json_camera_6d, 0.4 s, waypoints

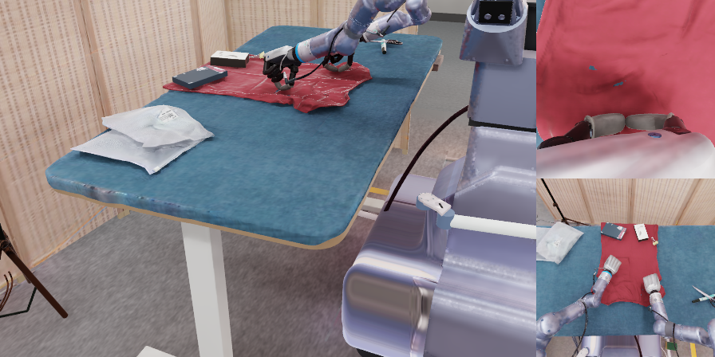R 225 -345 1699, 2 86 51, -99 -7 15, 0, tips -4 104 106, -20 113 136, -22 84 85, -39 81 76, -54 84 60. L 38 -263 1568, 2 86 51, -59 -40 70, 0, tips 0 103 106, 21 114 135, 26 84 89, 39 86 72, 55 88 60. Camera 565, -4 -87 -50
{"right": {"position": [0.225, -0.345, 1.699], "rotation": [-0.168, 0.501, -0.849, -0.986, -0.070, 0.154], "gripper": 0.000, "thumb": [-0.004, 0.104, 0.106], "index": [-0.020, 0.113, 0.136], "middle": [-0.022, 0.084, 0.085], "ring": [-0.039, 0.081, 0.076], "little": [-0.054, 0.084, 0.060]}, "left": {"position": [0.038, -0.263, 1.568], "rotation": [-0.807, 0.312, -0.501, -0.590, -0.400, 0.701], "gripper": 0.000, "thumb": [0.000, 0.103, 0.106], "index": [0.021, 0.114, 0.135], "middle": [0.026, 0.084, 0.089], "ring": [0.039, 0.086, 0.072], "little": [0.055, 0.088, 0.060]}}

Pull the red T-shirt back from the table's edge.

{"right": {"position": [0.281, -0.336, 1.694], "rotation": [-0.131, 0.501, -0.856, -0.991, -0.044, 0.126], "gripper": 0.000, "thumb": [-0.004, 0.104, 0.107], "index": [-0.020, 0.113, 0.136], "middle": [-0.022, 0.084, 0.085], "ring": [-0.039, 0.081, 0.076], "little": [-0.054, 0.084, 0.060]}, "left": {"position": [0.102, -0.248, 1.556], "rotation": [-0.864, 0.280, -0.419, -0.503, -0.426, 0.752], "gripper": 0.000, "thumb": [0.000, 0.103, 0.106], "index": [0.021, 0.114, 0.135], "middle": [0.026, 0.084, 0.089], "ring": [0.039, 0.086, 0.072], "little": [0.055, 0.088, 0.060]}}
